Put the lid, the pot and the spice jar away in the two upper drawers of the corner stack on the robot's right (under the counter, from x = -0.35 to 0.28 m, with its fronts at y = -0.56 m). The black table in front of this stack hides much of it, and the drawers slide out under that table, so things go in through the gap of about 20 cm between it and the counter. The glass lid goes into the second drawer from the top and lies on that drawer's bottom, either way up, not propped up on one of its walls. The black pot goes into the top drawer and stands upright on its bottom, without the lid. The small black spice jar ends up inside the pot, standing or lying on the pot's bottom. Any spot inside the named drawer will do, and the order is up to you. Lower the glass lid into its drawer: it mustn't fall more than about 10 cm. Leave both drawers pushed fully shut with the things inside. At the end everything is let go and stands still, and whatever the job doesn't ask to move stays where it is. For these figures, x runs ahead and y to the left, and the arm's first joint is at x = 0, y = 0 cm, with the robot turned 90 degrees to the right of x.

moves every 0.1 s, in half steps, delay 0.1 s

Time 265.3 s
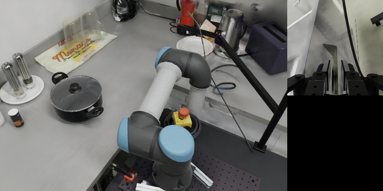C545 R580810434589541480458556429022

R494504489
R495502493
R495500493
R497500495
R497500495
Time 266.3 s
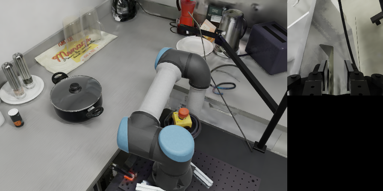C545 R579810432589541481458557429022

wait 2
R507494497510508500500
R511488494518516499500
R518480489531524499500
R524474488537530496500
R526468490544534493500
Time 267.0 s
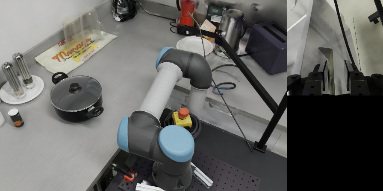C545 R580809431588543478454563437022

R529466495547534487500
R529462497549534484500
R530460501550532480500
R530458501548530477500
R530456503549530473500
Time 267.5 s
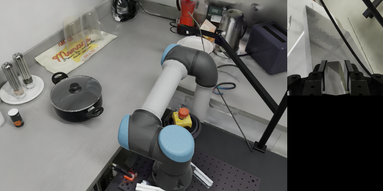C545 R583805429587542474450578463022

R532454505549528472500
R532454505550528470500
R531450507550526466500
R531448507552526464500
R531444507553524460500
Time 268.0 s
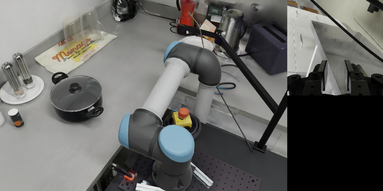C545 R587799429589536471460591490022

R531442507555524458500
R531436507556526452500
R531432507559526449500
R529420507566528440500
R527412506572530431500
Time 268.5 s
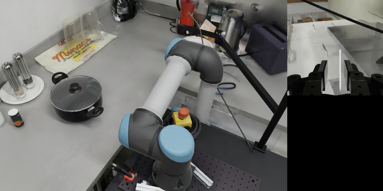C545 R591790430592523468483596521022

R519398505582536420500
R512386502592540409500
R498382500599546403500
R486380498606548398500
R476390500612552399500
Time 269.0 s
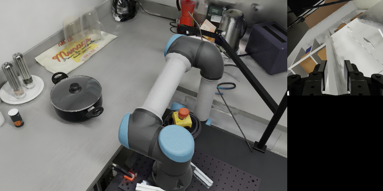C545 R593774430589500455531574559022

R465402500616552399500
R460418508621554404500
R457432513624552409500
R456446523629550416500
R456454535633546418500
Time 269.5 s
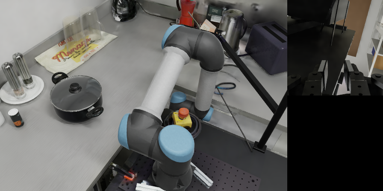C545 R588761430571494430571505571022

R453458553638540423500
R450460569640536425500
R434452597645528430500
R418444616647522433500
R393430637646512439500
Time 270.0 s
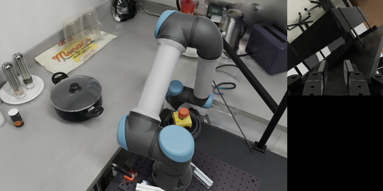C545 R579755439560523423569436534022

R371418647645504444500
R348408648638496451500
R333400643632492459500
R319396631623486469500
R310392619617484476500
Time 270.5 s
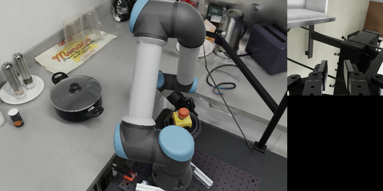C545 R559743460571552452547415478022

R303390606610480485512
R297388593605478491512
R291388580600476498521
R286388569596476505521
R280388556591474513522
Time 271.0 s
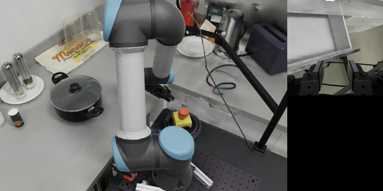C545 R529728475578562493547435440034

R278388545587472516519
R276392533577470523521
R276394522571468526519
R275402510562466528519
R275408502554464529517
